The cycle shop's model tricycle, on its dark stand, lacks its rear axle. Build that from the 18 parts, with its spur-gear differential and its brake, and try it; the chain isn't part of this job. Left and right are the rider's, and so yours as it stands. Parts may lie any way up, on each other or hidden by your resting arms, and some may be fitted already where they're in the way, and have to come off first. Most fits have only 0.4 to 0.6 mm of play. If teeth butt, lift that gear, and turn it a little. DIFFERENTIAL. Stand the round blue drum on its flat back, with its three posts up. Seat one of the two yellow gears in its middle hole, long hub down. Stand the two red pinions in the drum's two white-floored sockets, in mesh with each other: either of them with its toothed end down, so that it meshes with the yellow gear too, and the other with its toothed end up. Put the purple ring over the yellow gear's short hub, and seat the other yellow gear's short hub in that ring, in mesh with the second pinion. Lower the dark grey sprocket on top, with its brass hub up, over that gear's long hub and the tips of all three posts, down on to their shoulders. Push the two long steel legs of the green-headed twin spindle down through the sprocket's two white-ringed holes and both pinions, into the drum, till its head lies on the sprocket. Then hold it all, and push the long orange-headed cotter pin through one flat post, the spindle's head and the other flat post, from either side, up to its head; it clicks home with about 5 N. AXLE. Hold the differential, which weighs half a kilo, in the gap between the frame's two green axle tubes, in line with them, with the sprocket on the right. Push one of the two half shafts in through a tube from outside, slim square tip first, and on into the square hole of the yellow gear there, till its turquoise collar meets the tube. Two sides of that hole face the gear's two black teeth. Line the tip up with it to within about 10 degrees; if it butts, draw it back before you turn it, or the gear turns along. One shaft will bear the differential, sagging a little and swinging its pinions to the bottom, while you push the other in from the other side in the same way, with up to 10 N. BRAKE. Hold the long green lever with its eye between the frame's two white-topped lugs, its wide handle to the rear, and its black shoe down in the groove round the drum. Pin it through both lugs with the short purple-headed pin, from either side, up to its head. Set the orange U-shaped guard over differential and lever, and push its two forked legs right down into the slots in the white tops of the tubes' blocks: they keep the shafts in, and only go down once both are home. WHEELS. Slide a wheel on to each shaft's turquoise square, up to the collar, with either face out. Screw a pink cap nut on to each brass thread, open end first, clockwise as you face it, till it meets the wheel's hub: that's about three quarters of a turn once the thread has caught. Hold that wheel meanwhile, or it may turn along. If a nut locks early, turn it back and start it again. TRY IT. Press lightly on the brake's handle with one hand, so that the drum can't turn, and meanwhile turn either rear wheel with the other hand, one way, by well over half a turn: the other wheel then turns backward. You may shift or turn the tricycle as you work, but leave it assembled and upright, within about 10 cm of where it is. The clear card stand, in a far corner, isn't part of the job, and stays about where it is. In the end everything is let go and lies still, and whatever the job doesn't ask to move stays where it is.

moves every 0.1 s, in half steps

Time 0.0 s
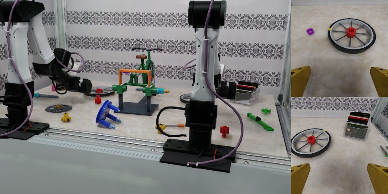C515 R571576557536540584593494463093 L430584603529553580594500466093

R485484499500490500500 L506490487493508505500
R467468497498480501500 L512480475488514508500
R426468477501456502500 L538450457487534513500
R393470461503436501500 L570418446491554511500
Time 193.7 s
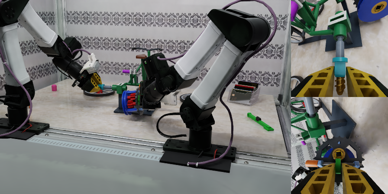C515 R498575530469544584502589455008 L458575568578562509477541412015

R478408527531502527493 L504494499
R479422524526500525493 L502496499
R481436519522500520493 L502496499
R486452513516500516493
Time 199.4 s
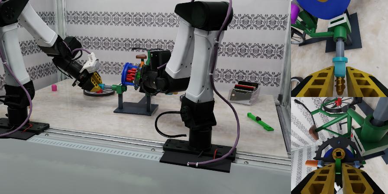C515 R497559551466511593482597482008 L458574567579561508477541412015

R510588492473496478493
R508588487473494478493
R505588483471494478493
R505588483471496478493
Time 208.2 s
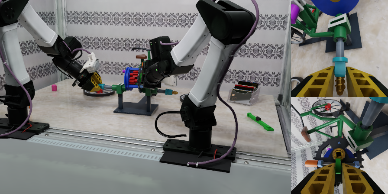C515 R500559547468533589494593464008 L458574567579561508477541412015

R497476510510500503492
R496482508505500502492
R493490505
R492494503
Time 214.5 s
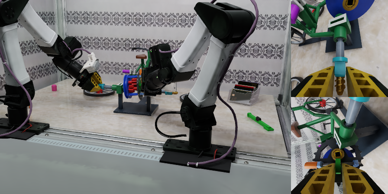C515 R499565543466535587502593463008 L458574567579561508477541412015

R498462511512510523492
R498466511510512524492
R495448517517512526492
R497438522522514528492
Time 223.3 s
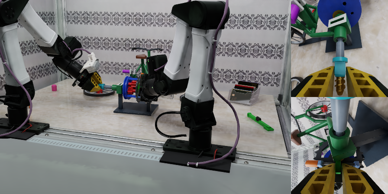C515 R498570549471526592491595470008 L458574567579561508477541412015

R502508499
R502506499
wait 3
L507496495501502497500
L514494493502504495500
L518492492502504495500
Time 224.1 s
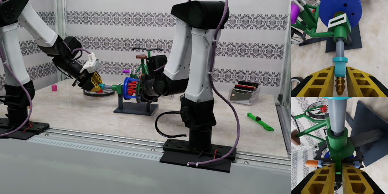C515 R498570549471526592491595470008 L458574567579561508477541412015

L522490490502506495500
L524490490502506495500
L524490490502504495500
L524490490502504493500
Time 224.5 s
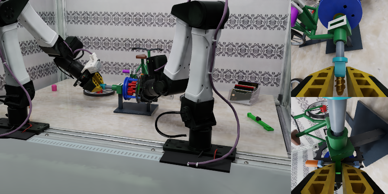C515 R498570549471526592491595470008 L460574567578561509477542412015

L524490490502504493500
L523490488502504493500
L526488489504506492500
L529486486503508490500
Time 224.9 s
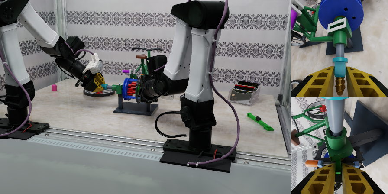C515 R498571549471527592491595469008 L461574567578561510477543413015

L531484485501508489500
L531484485501508489500
L531484485501508489500
L533484484501508489500
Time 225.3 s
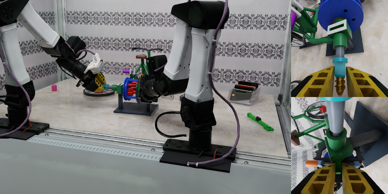C515 R498571549471527592491595469008 L462574566578561510477544413015

L536482483501508489500
L538482482501510489500
L538482482498510488500
L538482482498510488500
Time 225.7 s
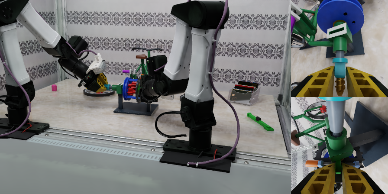C515 R498571549471527592491595469008 L464574566578562511477544413015

L536482481498510488500
L528484484499510490500
L524484485499510490500
L524484485499510490500
L524484485499510490500
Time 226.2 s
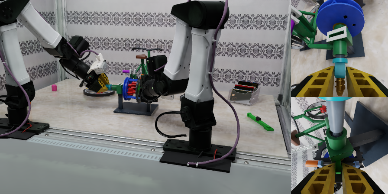C515 R498571549471527592491595469008 L465574566578561511477545413015

L524484485498510488500
L523484486499510490500
L517484488497510491500
L511484490497508492500
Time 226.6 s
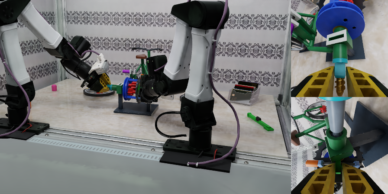C515 R498571549471527592491595469008 L467574565579561511477545413015

L511484490497508492500
R500500500500500500516 L511486490497508492500
R499502498500500500516 L511486490497508492500
R501506497497500499513 L511486490499508492500
R505520496492502494500 L511484490499508492500
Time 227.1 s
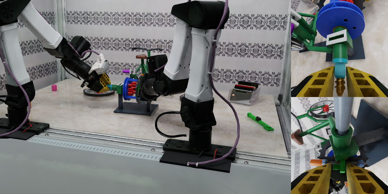C515 R498569549471524592489595472022 L467574565579561511477545413015

R505512473495496491500 L511486490499508492500
R506500451500492487500 L511486490499508492500
R515492444511480471500 L511484490499508492500
R522500448520470449500 L511486490499508492500
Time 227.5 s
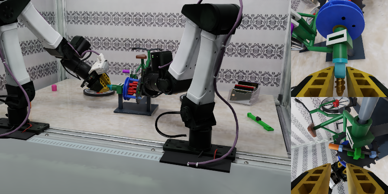C515 R498559544465513593490598483023 L467574565579561511477545413015

R534522463526462423500 L511486490499508492500
R542538475534458408500 L511486490499508492500
R536534481540452401508 L511484490499508492500
R524528479545446398508 L511484490499508492500
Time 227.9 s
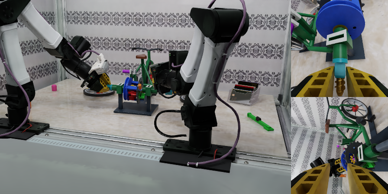C515 R508555544457505590526596507028 L467574565579561511477545413015

R519526474548442399500 L511484490499508492500
R517526475548440401500 L511486490499508492500
R516534480547440403500 L511486490499508492500
R516540486546438406500 L511486490499508492500
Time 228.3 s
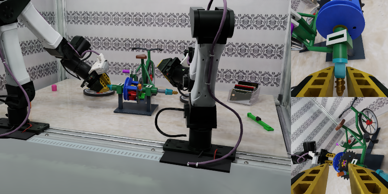C515 R516551543441502581561567543030 L467574565579561511477545413015

R516560486538442413500 L511484490499508492500
R518576485531444419500 L511484490499508492500
R515582482525448432500 L511486490499508492500
R516584480520454440500 L511486490499508492500
